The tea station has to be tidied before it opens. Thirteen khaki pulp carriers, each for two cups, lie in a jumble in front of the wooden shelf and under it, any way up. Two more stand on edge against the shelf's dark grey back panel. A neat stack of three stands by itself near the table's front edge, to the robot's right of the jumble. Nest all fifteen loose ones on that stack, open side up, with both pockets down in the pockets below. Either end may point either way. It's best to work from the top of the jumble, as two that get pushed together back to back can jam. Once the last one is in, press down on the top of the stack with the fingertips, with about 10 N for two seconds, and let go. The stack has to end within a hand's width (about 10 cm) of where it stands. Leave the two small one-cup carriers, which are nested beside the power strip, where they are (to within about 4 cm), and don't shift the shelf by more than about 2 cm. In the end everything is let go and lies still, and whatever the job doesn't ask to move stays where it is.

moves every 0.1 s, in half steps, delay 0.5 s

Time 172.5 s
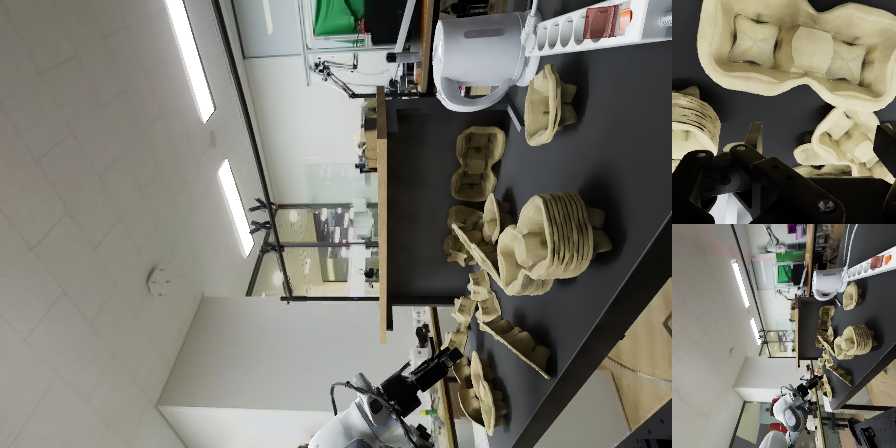C686 R701541290513579440598499519084e626455416

R497504508
R498504506
R498502504
R498502504
hold
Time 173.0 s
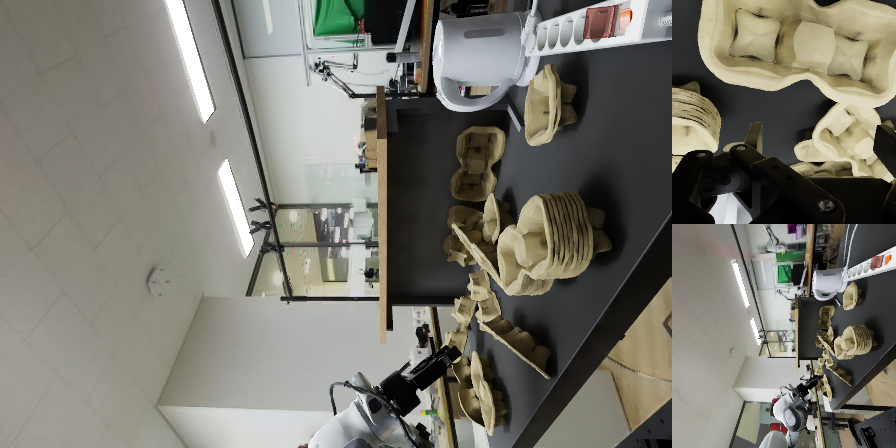C686 R701541290513579440598500520084e626455416

hold
hold
hold
hold
R505534518494516498500
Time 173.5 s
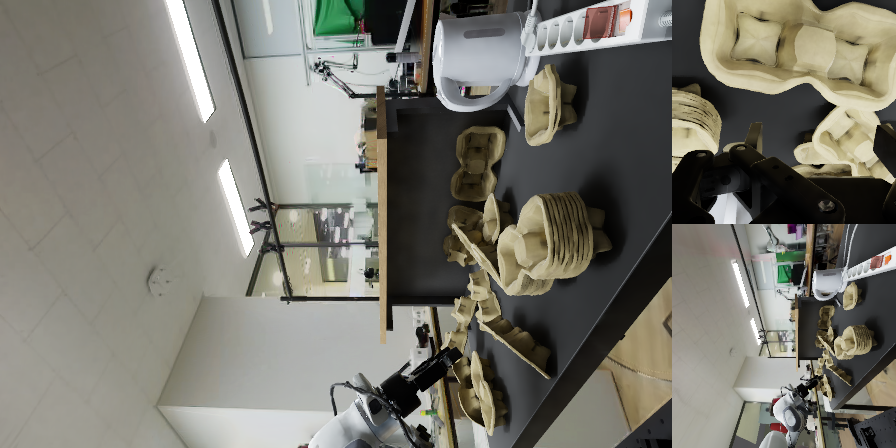C686 R701542290512580441598500521084e625456416

R512568537488532497500
R519608541480544497500
R528630532470550498500
R523620477470536500500
R517604423474522502500
R511578392482510503500e620584476
R513560395492504501500e631542464
R519546427
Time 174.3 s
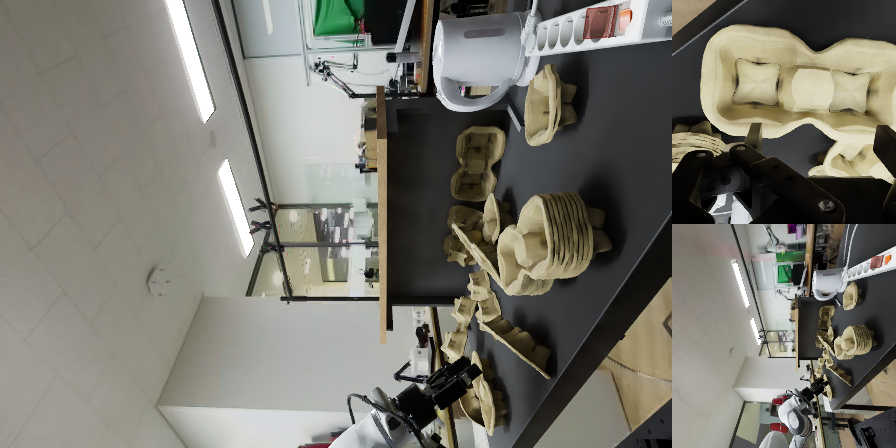C686 R701555299504580440600497503084e626462417

R523536461
R523524487
R520520503
R515514509e516482493
R513510509e514480493
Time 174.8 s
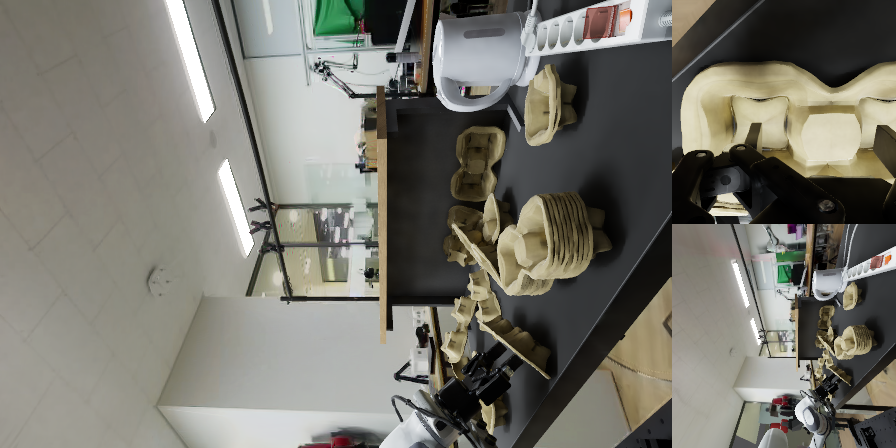C686 R700570285496572431600500494084e636480417

R513510509
R511510509
R511510509
R511510509
R511510509502498498460
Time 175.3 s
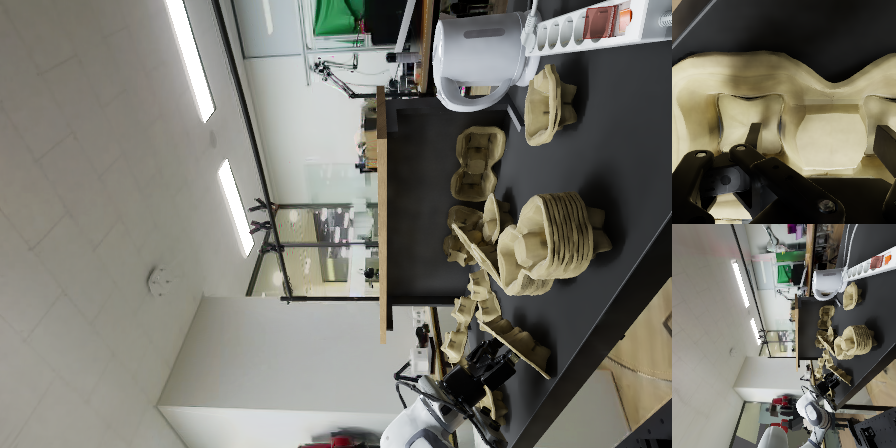C686 R701571284497572431600499494084e642480415

R509510509502500498460
R506508506502500498460
R504506502502502500460
R500502500500502500460
R500504500500502500460
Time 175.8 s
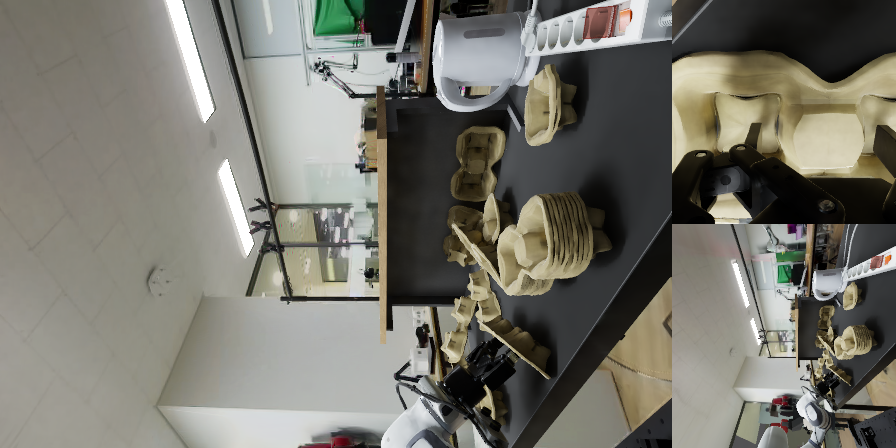C686 R702571284498572431600499496083e642479415

R500502500500502500460
hold
hold
hold
hold
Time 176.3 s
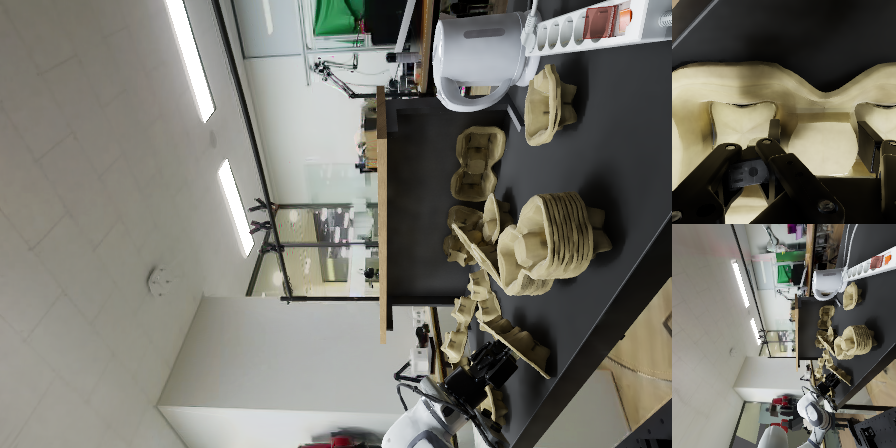C686 R703572285499573432600498496058e644477414

R500492500
R500482500
R500450500
R498420500
R488392499508498501490
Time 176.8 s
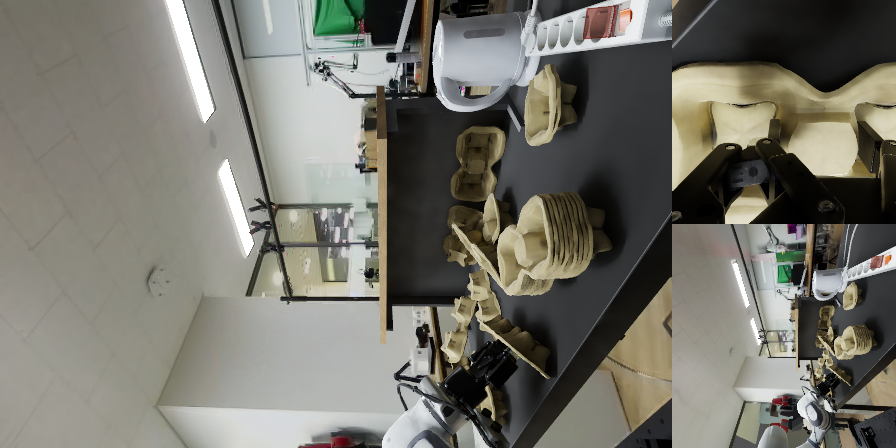C686 R703572285498573432600498495058e644476414

R472380498516498503490
R437382482542492505490
R410390466568486508490
R373404442594482508490
R352420426614478505490
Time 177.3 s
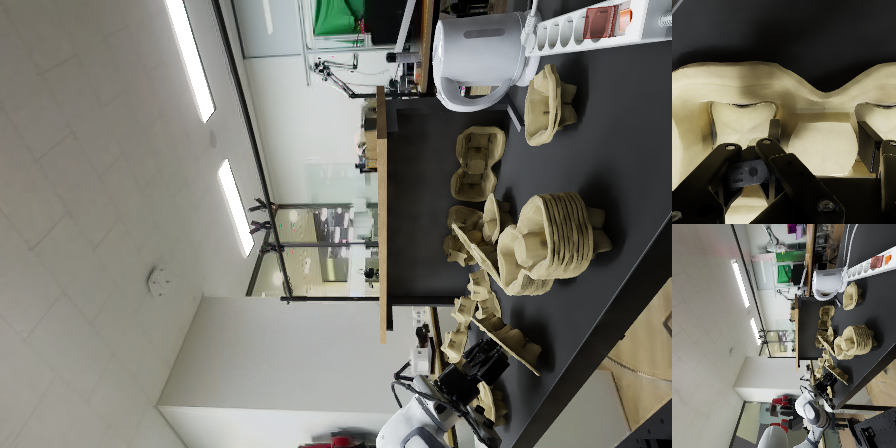C686 R706565283499572431600497495058e644472413

R345446414614476501490
R356464407607474493490
R374486404583472489490e524330213
R392496403563468488490e493378233
R416510410539468490490
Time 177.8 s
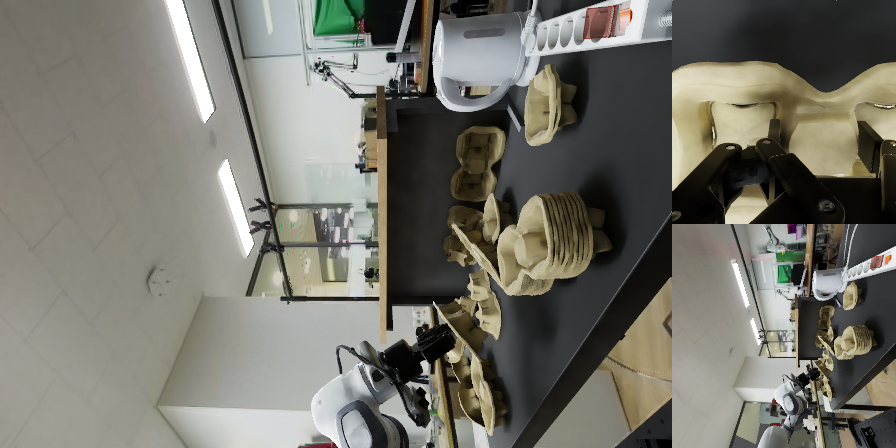C686 R692542274495591458600506501058e648447399

R429522421522468493490
R455526445508472497490
R471524460500476500490
R491516479496480502490
R503510492496484502490
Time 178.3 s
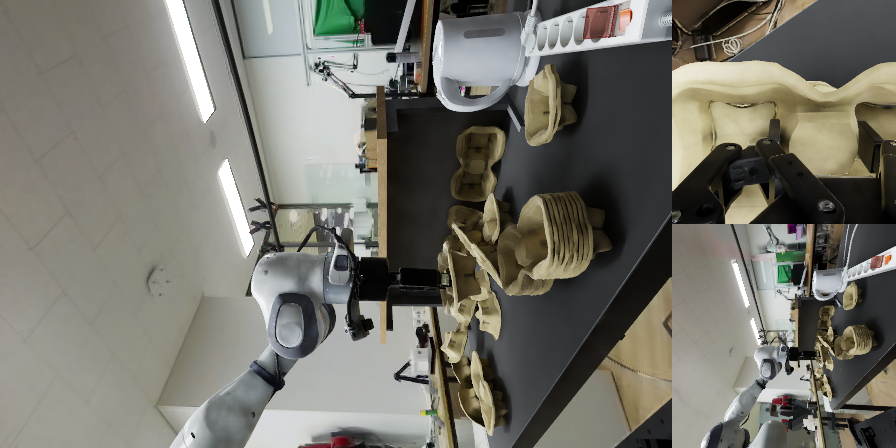C686 R658538251497599510599501516058e656415354

R508504497498488502490
R508502499498488502490
R504500496498490502490
R504500496498490502490
R502498496498492502490
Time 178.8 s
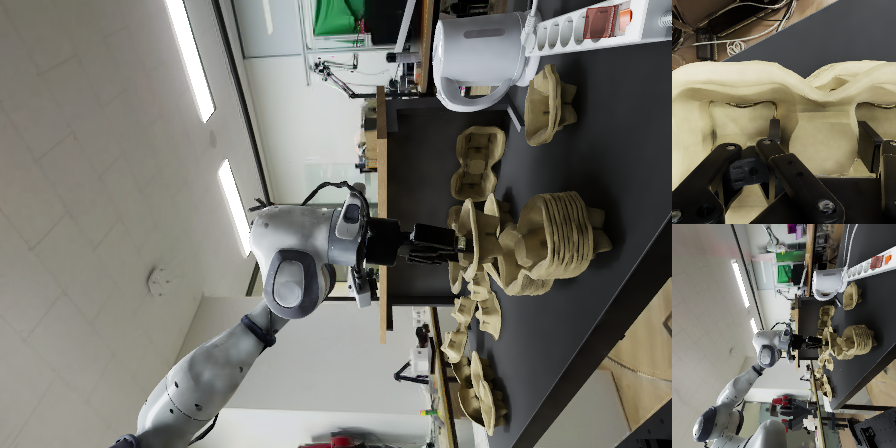C686 R651541245498599513597499523058e653411338

hold
hold
hold
hold
hold
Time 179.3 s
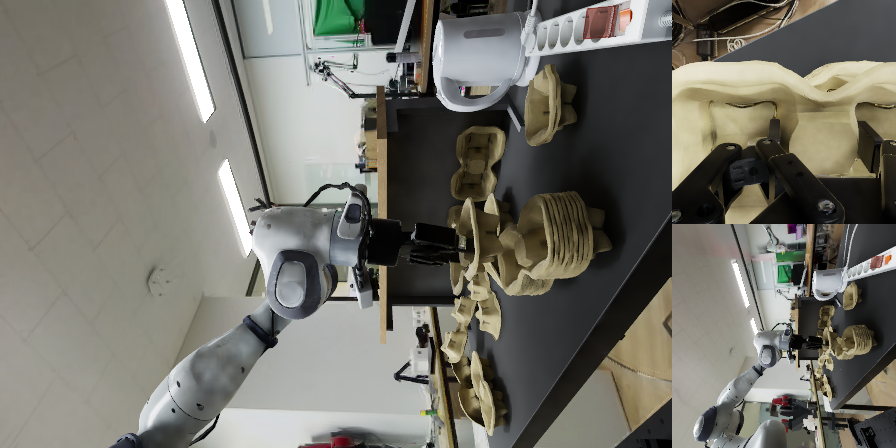C686 R652542245498599512596499527058e654411338

hold
hold
hold
hold
hold
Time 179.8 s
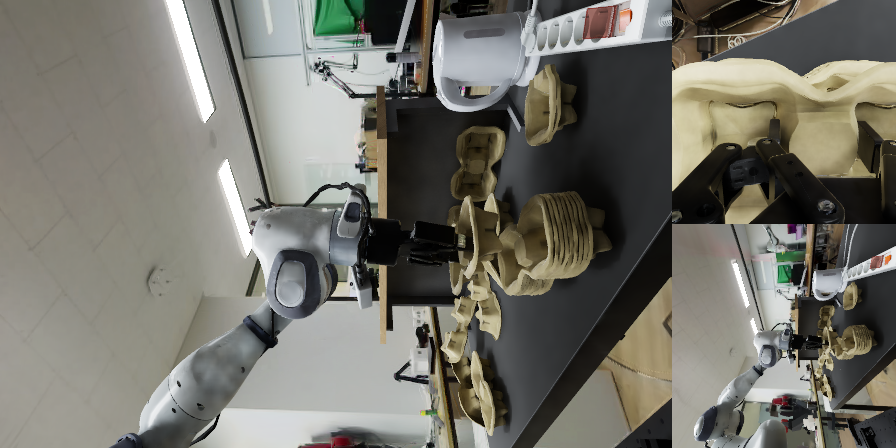C686 R652541244497599512596499528058e654411338

hold
hold
R500516500502502496490
R498532500504502494490
R496552498505504492490
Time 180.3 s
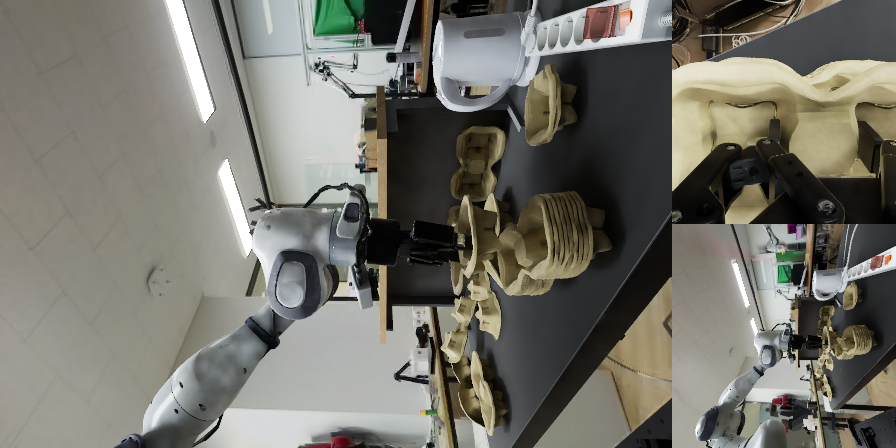C686 R652542245496599512596501529058e656412336

R496566494505504490490
R499572492503502490490
R503574490501502490490
R509562489499502492490
R509554489498500494490
R509542485
R509534483
R509526483
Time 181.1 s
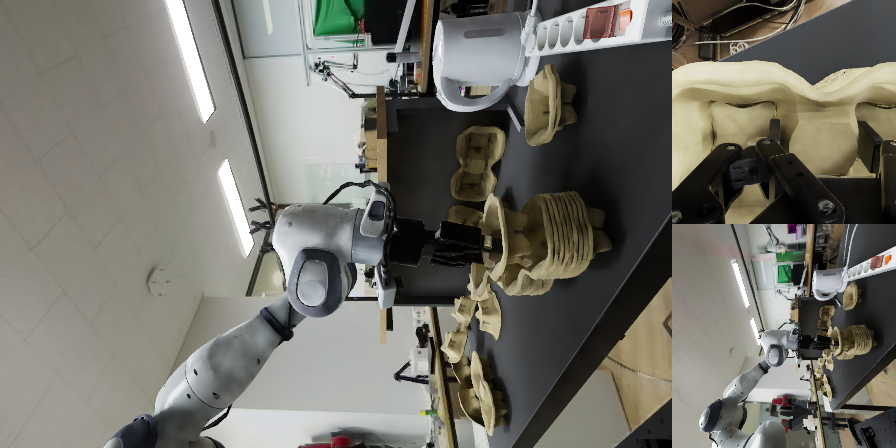C686 R650554246497599515596498527058e658415330

R509520483
R509512485
R507508486
R507510486496502498524
R507512486496502498524
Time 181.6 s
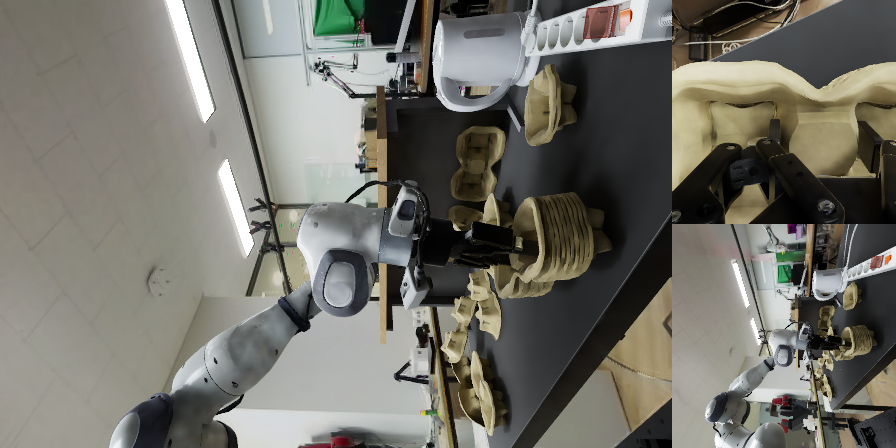C686 R650562246498599515596497528058e660417325

R507512486496502498524
R507510486496502498520
R507490484496500498507
R509472483
R511434483
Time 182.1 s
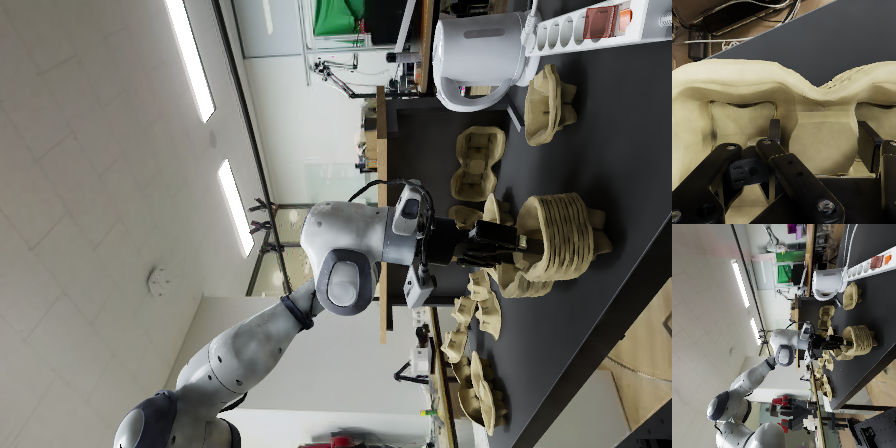C686 R650562246498599515596497528068e661418324

R513400489
R537400514500504496500
R564414540502510494500
R601448579502518494500
R621474610502524496500
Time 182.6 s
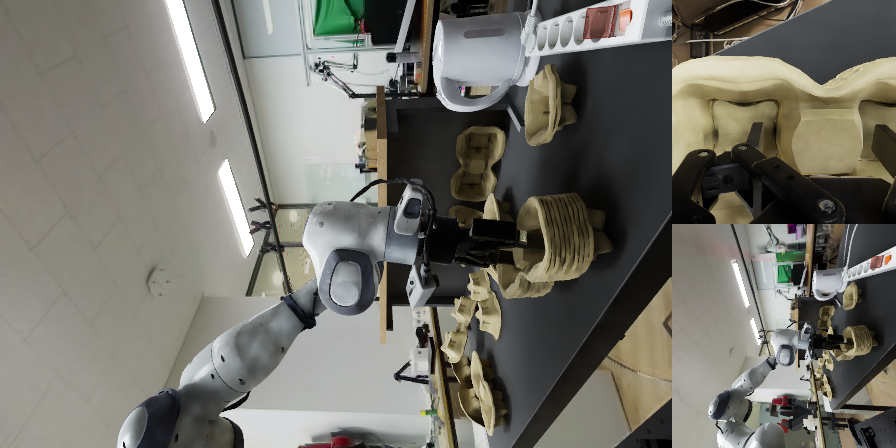C686 R649559243497599513596499528082e661418327

R636490633502530500500
R645498644502532500500
R649498642502536500500
R642496635500536502500
R636494625498538504500
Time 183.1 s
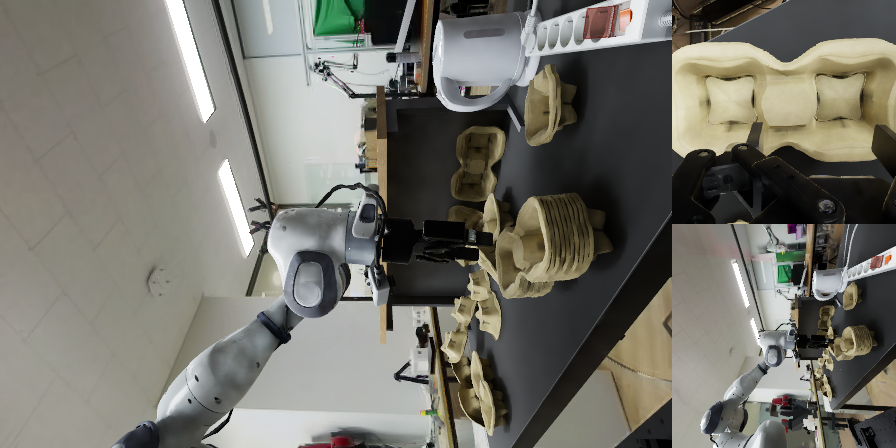C686 R664546249499600509598499521082e657414341

R635492619498538506500
R641490615496536506500
R645492614496536506500e511544581
R647492614496536506500e515548573
R649492614498538504500
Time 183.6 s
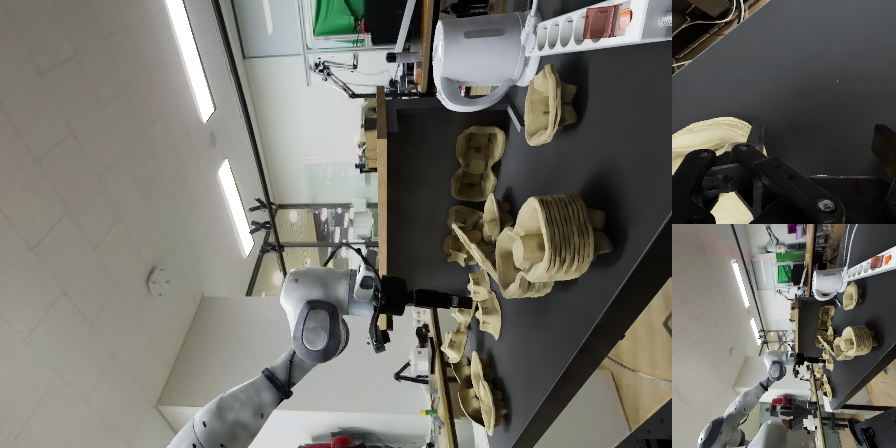C686 R695545275501600509600499501082e655415361

R651492612498538504500
R651492610496538504500
R653490608496538504500
R656490606496538504500
R646490596496536502500
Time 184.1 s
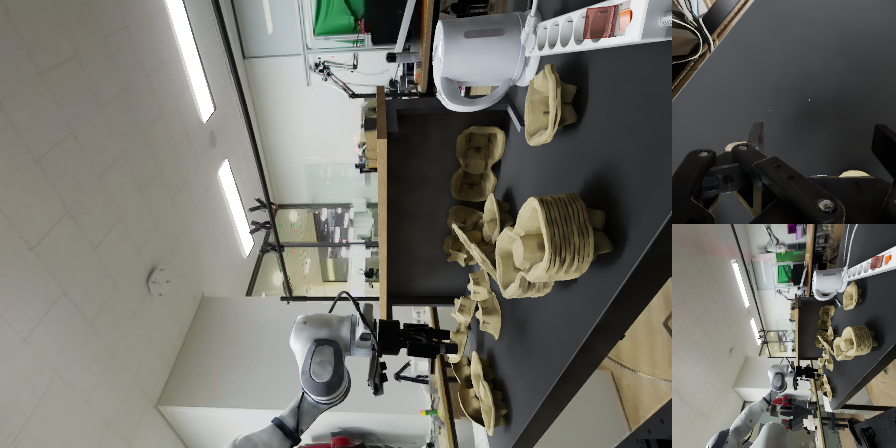C686 R724544298501600505598500480082e656423375

R639490583496534502500
R609492555498526502500
R582490531500522500500
R552488507502516500500
R530484496502512498500
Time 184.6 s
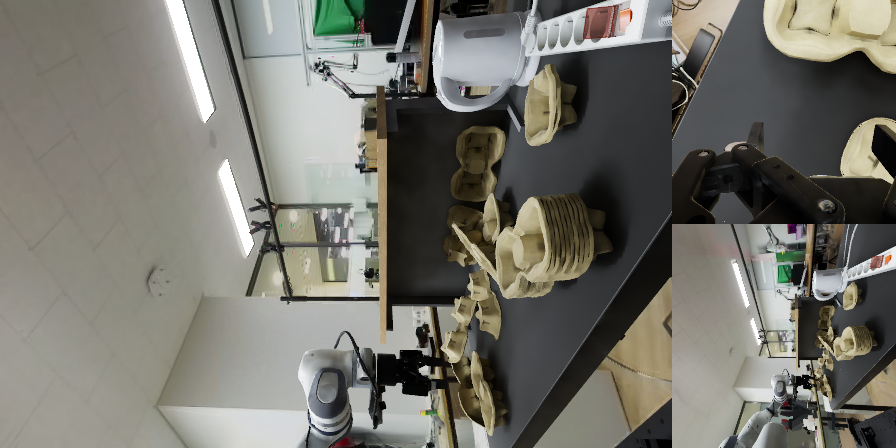C686 R752543322500600502592501461082e660432383

R518480493504510498500
R514476495504508498500
R514476499506508498500
R514476499504508496500
R512478497504506496500
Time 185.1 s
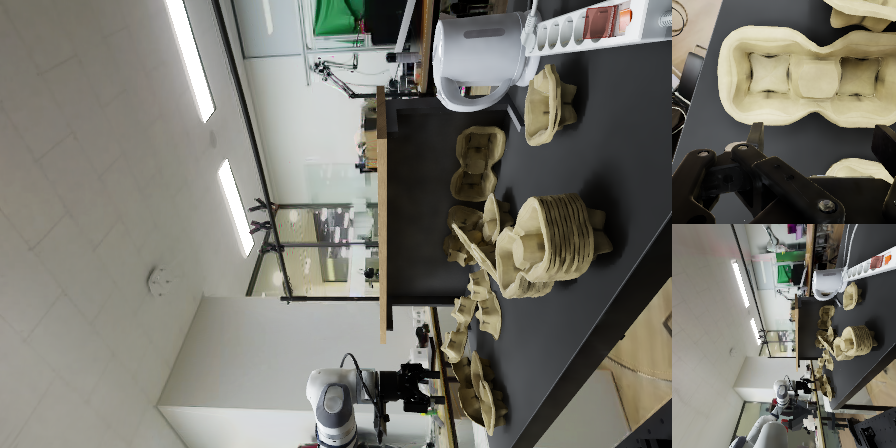C686 R763545328499600499589501454082e664440386

R506484498
R502490500
R498494504
R498498504
R498498504
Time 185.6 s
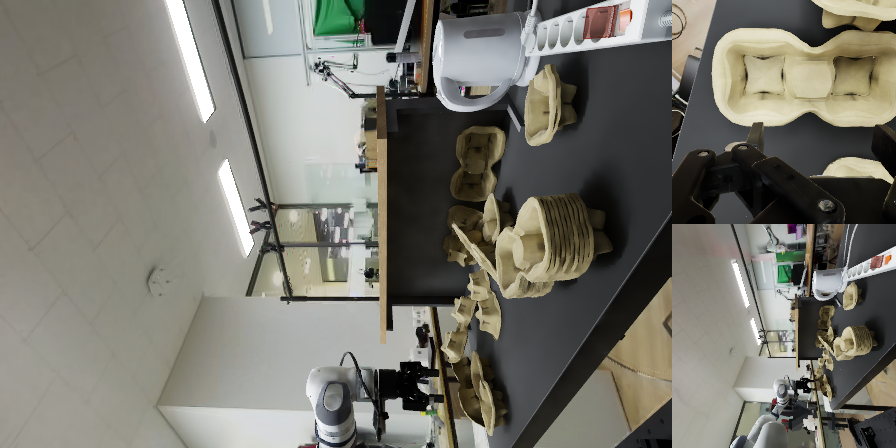C686 R764543327500600500588500452082e665440385

R498498504
R498498504
R498498504
R496500504
R496502502
R496502502
R496504500
R496504500
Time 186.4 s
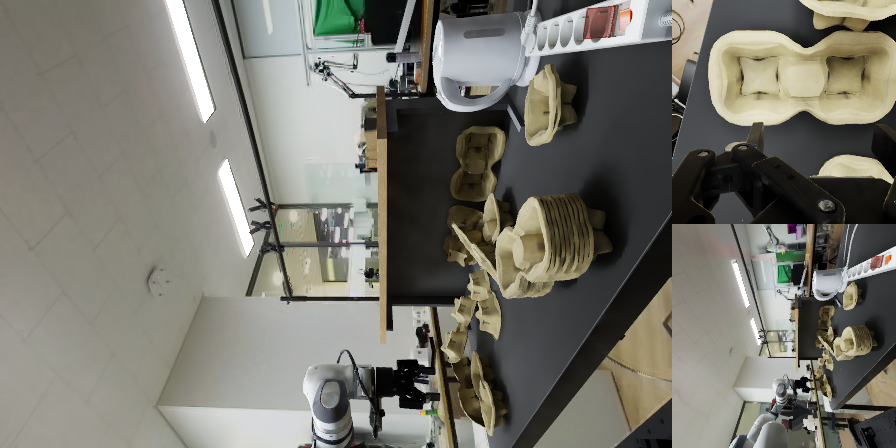C686 R765542327500600501587500451082e666440385

R496502500
R496502500
hold
hold
hold
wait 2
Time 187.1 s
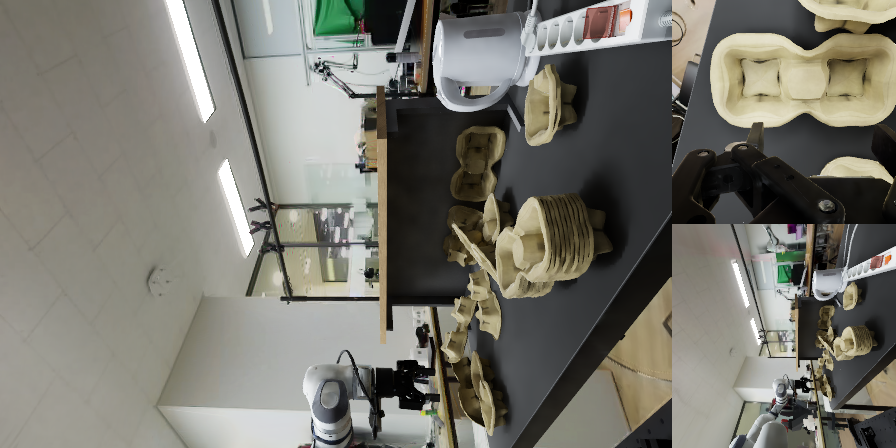C686 R765542328500600501587501451082e665440385

R504532504
R509566511
R517610515498498500500
R523640512
R524642496494498500500
R525634484492496499500
R528606476492496499500
R528584476494496500500
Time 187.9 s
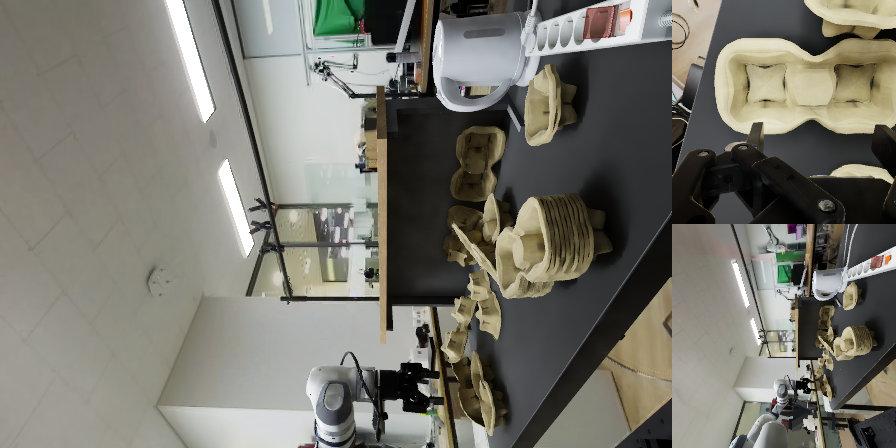C686 R764548332500600503587502451082e666442385

R529562478494496498500
R529548482496496498500
R527534484496494498500
R525528486498494498500
R525520486498496498500
